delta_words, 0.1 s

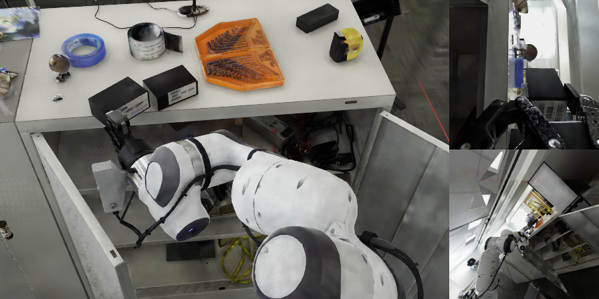R -248 799 790, -57 2 82, 0 -100 2, 49. Camera 855, 0 75 66, 100 0 0

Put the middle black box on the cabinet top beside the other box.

R left 19 down 5 away 35 tipnear 1 close 40
